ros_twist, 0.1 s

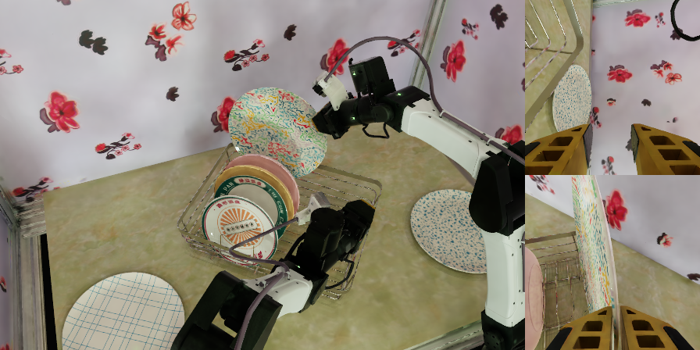R 548 -147 242, 68 41 -60, 55 -84 4, 4. L 293 -140 199, 46 -86 -19, 2 -20 98, 30. Camera -196 262 964, 64 -24 -73, -35 -94 0

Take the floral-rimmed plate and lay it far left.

right_twist: {linear: {x: -0.010, y: -0.018, z: 0.204}, angular: {x: 0.25, y: -0.27, z: -0.04}}
right_gripper: {position: 0.000}
left_twist: {linear: {x: 0.026, y: 0.052, z: 0.004}, angular: {x: -0.03, y: 0.00, z: 0.07}}
left_gripper: {position: 0.038}
